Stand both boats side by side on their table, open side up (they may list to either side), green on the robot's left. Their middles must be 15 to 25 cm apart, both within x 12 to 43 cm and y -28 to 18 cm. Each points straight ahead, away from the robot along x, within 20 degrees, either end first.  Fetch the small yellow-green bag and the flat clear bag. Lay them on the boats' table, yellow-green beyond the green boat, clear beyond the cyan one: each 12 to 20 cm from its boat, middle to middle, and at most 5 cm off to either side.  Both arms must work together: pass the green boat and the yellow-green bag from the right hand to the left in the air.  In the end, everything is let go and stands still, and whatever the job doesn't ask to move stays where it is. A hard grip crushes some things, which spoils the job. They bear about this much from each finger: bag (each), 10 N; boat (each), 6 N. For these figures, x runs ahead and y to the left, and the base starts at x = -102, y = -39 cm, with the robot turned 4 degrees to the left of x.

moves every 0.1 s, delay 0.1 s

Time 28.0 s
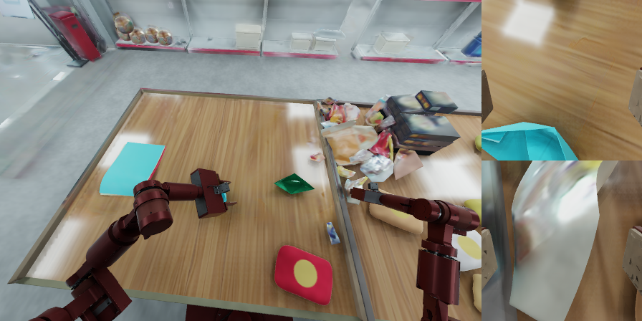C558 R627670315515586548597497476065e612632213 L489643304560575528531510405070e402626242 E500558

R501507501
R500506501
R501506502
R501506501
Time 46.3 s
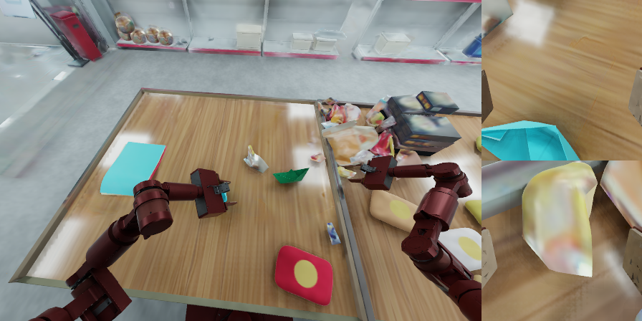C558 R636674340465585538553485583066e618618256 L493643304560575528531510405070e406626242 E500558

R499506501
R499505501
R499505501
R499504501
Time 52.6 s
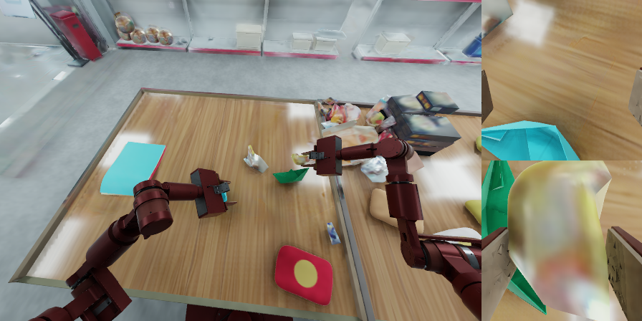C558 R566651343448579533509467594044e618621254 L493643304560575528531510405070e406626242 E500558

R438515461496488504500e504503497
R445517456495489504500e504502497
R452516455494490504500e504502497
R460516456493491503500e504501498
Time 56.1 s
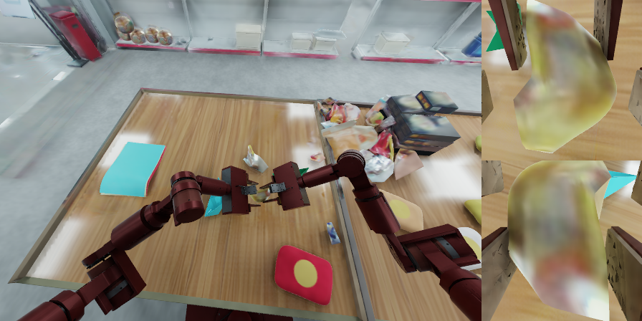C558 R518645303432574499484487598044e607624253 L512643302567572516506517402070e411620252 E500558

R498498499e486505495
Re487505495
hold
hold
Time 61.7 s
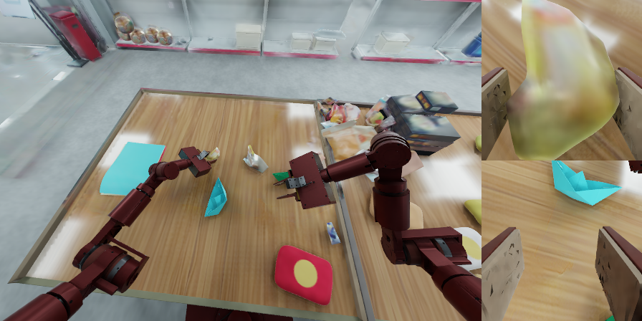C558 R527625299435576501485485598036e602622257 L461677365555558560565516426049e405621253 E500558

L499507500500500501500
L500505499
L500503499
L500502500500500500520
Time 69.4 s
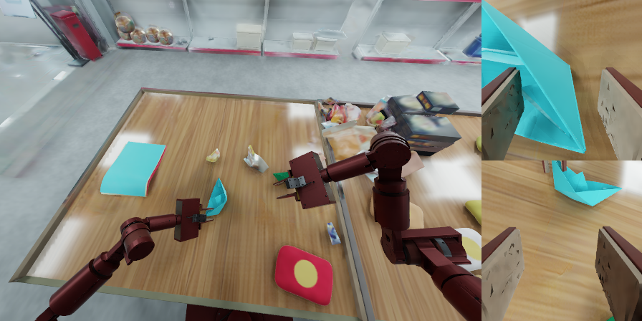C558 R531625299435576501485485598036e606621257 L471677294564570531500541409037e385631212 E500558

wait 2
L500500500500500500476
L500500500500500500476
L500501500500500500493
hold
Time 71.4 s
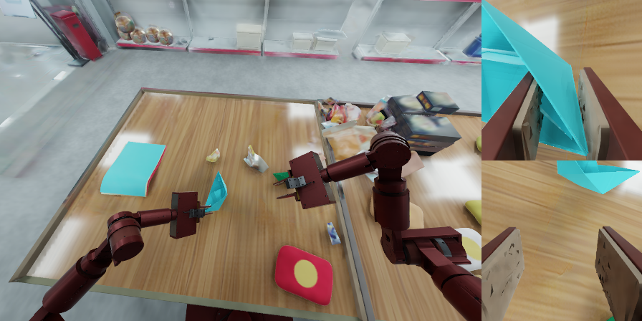C558 R531625299435576501485485598036e606621257 L473661295565569531501541409016e386631216 E500558

L502495500
hold
hold
hold
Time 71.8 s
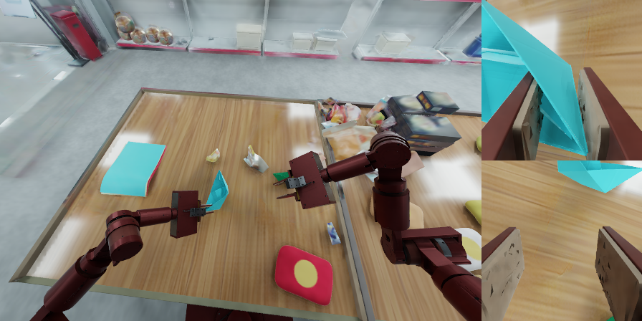C558 R531625299435576501485485598036e606621257 L474659295566569531502540408016e388631217 E500558

L508505502e505501504
L529514509498499499500e517501515
L551521514497499499500e530501526
L564524516498499500500e539498532
L565521515e540495532
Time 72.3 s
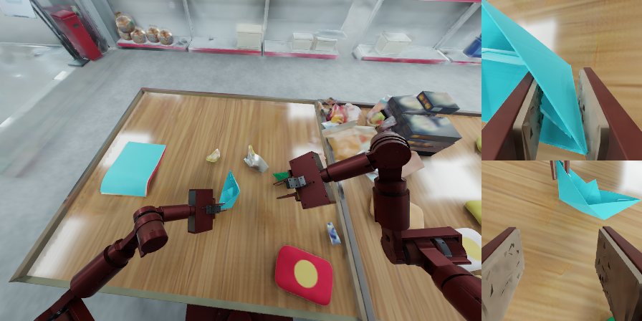C558 R531625299435576501485485598036e606621257 L489667299565569530504536407015e396631224 E500558

L554516512e535493527
L534509508501501501500e523495517
L513503503e509498507
L502500500
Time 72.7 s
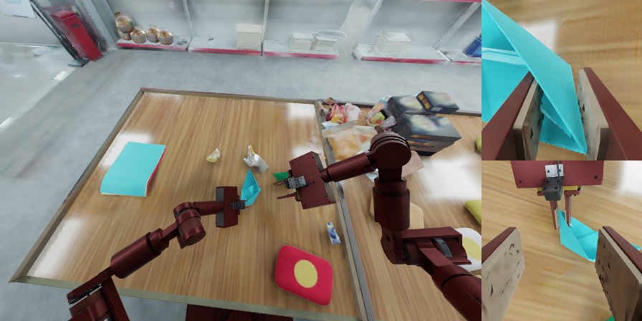C558 R531625299435576501485485598036e606621257 L508672303565570530503537407015e408629234 E500558

hold
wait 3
L500505500
L500510500499499500500
L500508500
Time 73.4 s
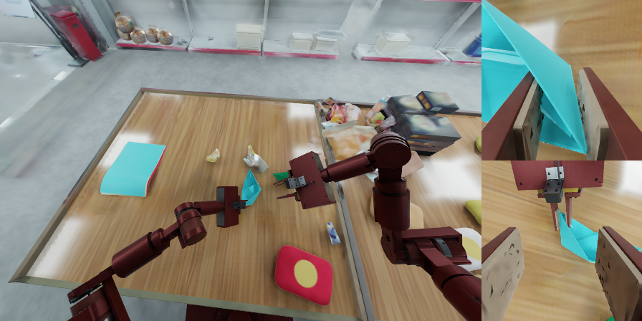C558 R531625299435576501485485598036e606621257 L508673304565570530503537407015e408629234 E500558

L500504500
L500502499499500500521
L500501499499500500521
L500501500500500500505
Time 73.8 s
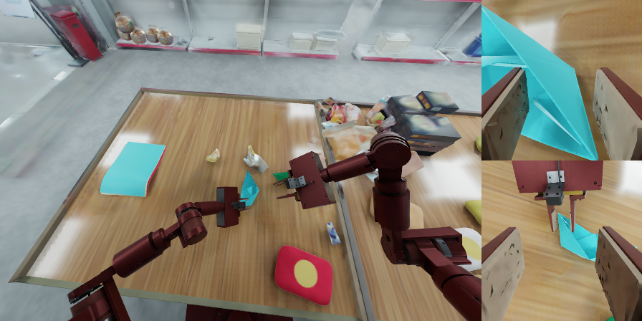C558 R531625299435576501485485598036e606621257 L508675304565570530504536407034e408629234 E500558

hold
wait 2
L494494497
L487487494
L482483492
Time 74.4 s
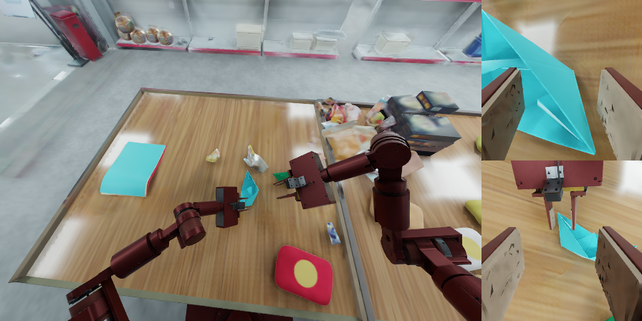C558 R531625299435576501485485598036e606621257 L507673303565570530504536407036e407629234 E500558

L480480491e480500498
L477478493501501502500e479499503
L474477495503503504500
L474477499505506506500
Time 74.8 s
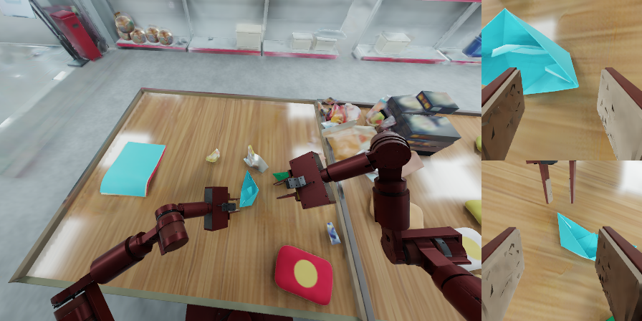C558 R531625299435576501485485598036e606621257 L497663300564571530502537407036e399629233 E500558

L474478503506508508500
L474480507507509510500
L475482509508510511500
L475482510509510511500
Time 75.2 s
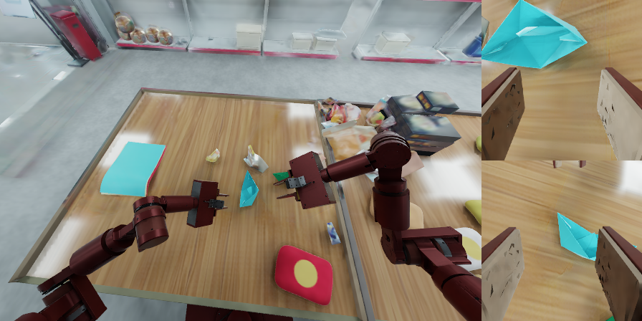C558 R531625299435576501485485598036e606621257 L486654301558576529485545412037e391625241 E500558

L475483510509510511500
L476483509508510511500
L476482510508510511500
L478484509508509509500
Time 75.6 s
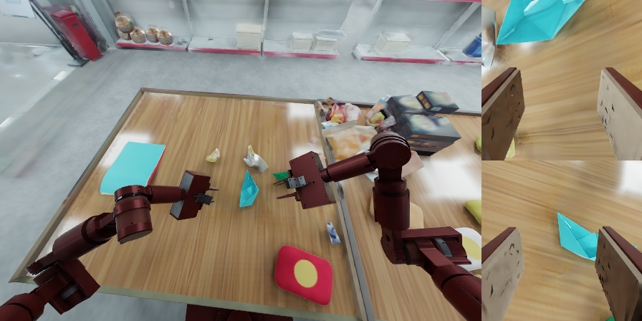C558 R531625299435576501485485598036e606621257 L475646305549581531463551423037e385619250 E500558

L481486508507508508500
L487491505504505506500
L492495503503503503500e501500501
L496498501e502503498
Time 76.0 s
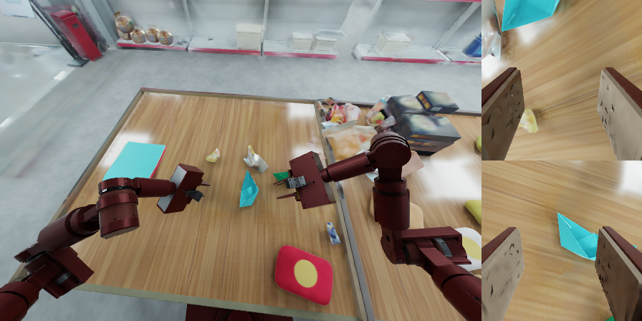C558 R531625299435576501485485598036e606621257 L468641307544584533450553432037e381614256 E500558

hold
hold
hold
R502504502500501499500e500501499
R506511508502502496500e500501499
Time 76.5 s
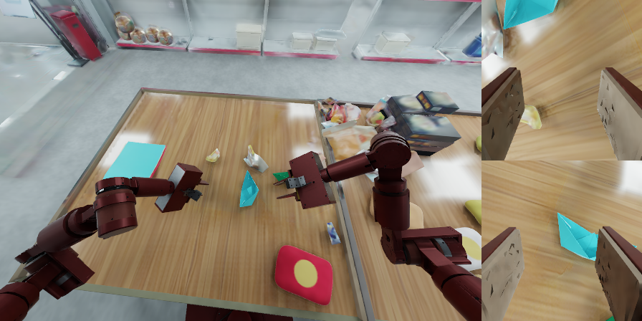C558 R531625299435576501485485598036e606621257 L467640308543583534449554433037e381615255 E500558

R511520515505503491500e499501499
R516527521506504487500e499502498
R522531525507505485500e499502498
R529533527508505483500e499503496
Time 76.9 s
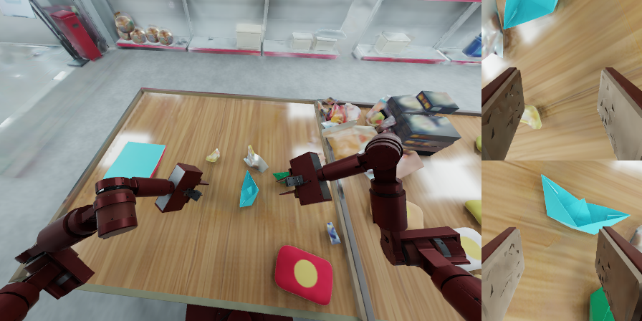C558 R537635307448585511487480597036e606622257 L467640308543583534449554433037e381615255 E500558

R534533527509505480500e499503496
R537530526508505480500e499503496
R538525523507504481500e498503497
R537519519507503482500e499502497
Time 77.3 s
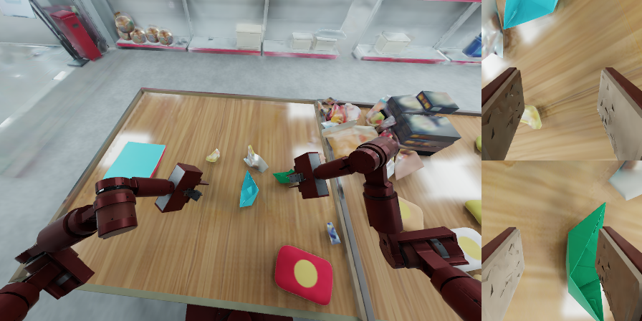C558 R552648319476594526487470595036e605623255 L467640308543583534449554433037e381615255 E500558

R532514515505502484500e499502498
R525509511503502488500e499501499
R514504506502501493500e499501499
R505502502e500501499
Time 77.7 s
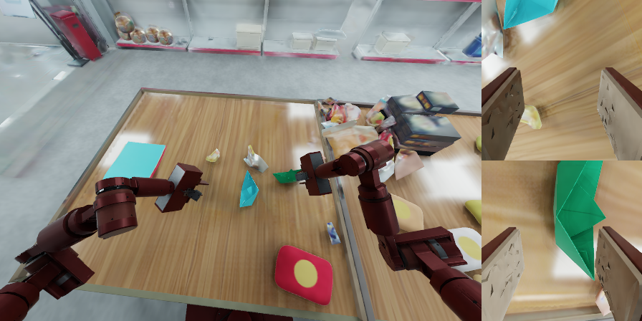C558 R565653325497594533483467593036e605624254 L467640308543583534449554433037e381615255 E500558

hold
hold
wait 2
R499506502498501500500
R498512504496501500500
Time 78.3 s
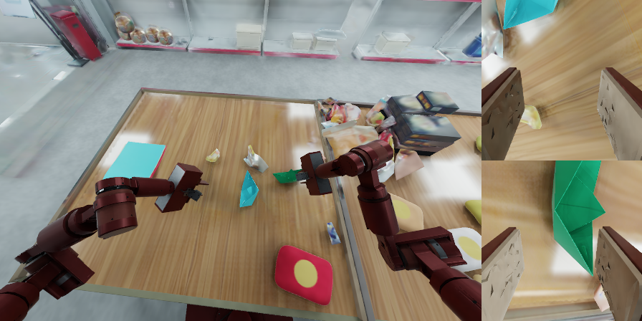C558 R565654325498594533483467593036e604624254 L467640308543583534449554433037e381615255 E500558

R497513504495501499500
R497508503497501499500e484501500
R498508503498500500500e483503497
R498513502496501500500
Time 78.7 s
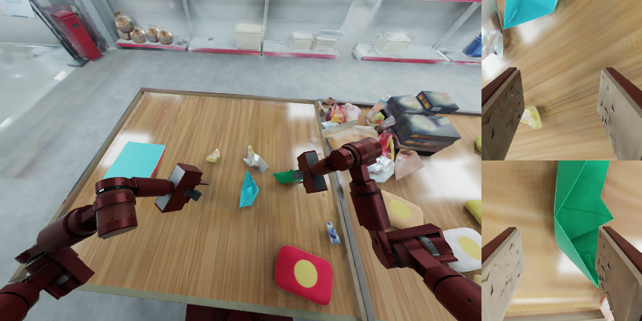C558 R564658327499596528483472595036e600623256 L467640308543583534449554433037e381615255 E500558

R498513503496501500500
R498508503
R499508502e489502497
R499511502499500500500e487503495
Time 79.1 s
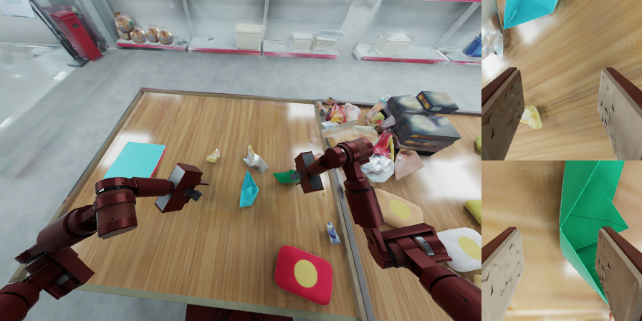C558 R564663328500597524484476596036e597623255 L467640308543583534449554433037e381615255 E500558

R498511501
R499509502499501500500
R500506501
R500505501
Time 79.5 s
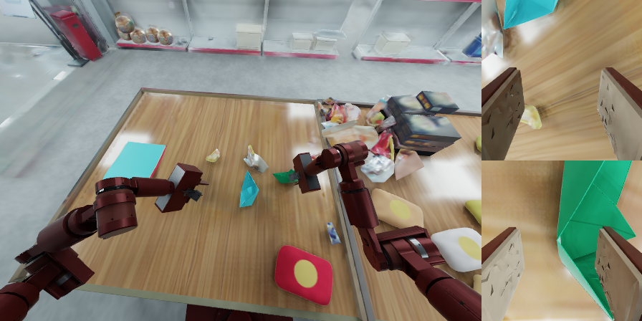C558 R563666329500597523484477596036e594624254 L467640308543583534449554433037e381615255 E500558

R500507501e491502496
R500507501e489502495
R499507500
R500506501
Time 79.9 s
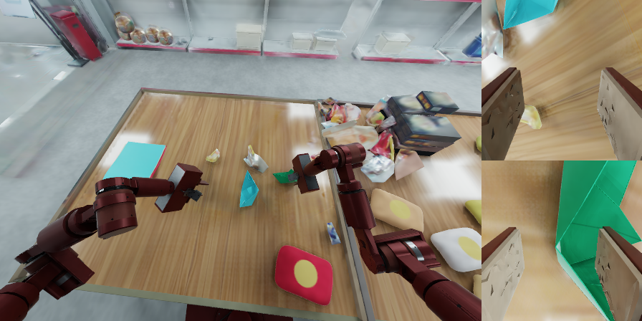C558 R563669330500597523484477596036e592624253 L467640308543583534449554433037e381615255 E500558

R500505501
R500504501
R501504500e492501497
R500504500e490501496
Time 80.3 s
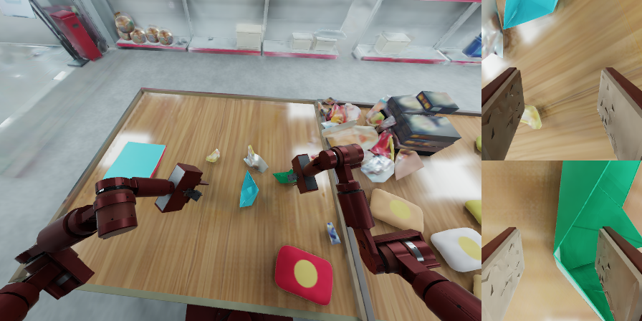C558 R563671330500597523484477596036e591625252 L467640308543583534449554433037e381615255 E500558

R499504500
R500504500
R500504500
R500503500
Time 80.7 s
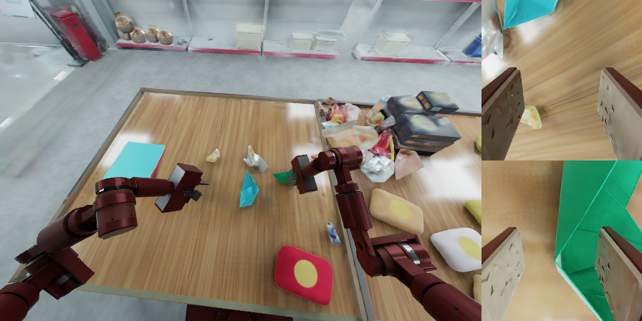C558 R563672330500597523485477596036e589625251 L467640308543583534449554433037e381615255 E500558

R500502500
R500503500e492500498
R500503501e491500497
R499503500
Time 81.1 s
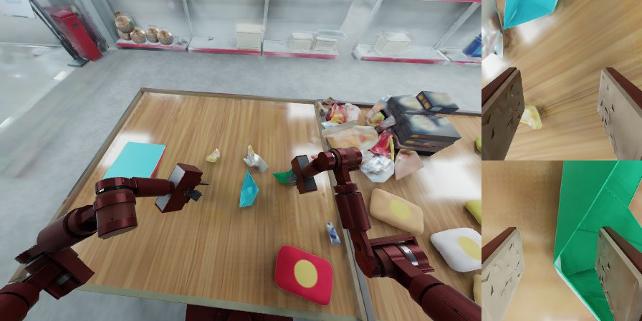C558 R563673331500597523484477596036e588625251 L467640308543583534449554433037e381615255 E500558

R500503500
R500503500
R500503500
R500503500
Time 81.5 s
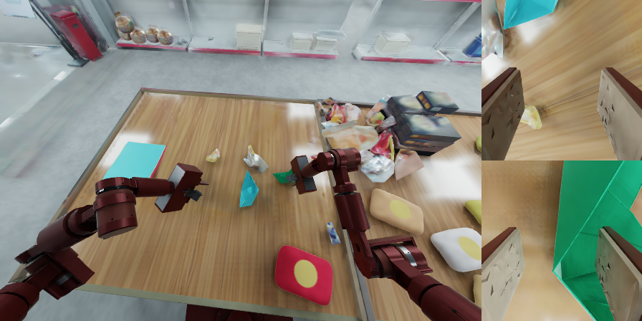C558 R563674331500597523485477596036e587625250 L467640308543583534449554433037e381615255 E500558

R500502500e493500498
Re493500498
hold
hold
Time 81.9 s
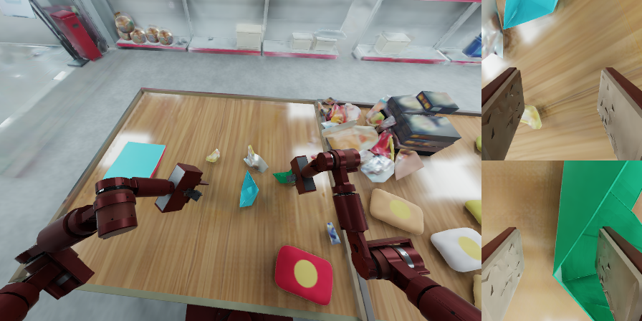C558 R563674331500597523485477596036e585625250 L467640308543583534449554433037e381615255 E500558

hold
R500501500500500500471
R500501499499500500471
R500501499499500500495
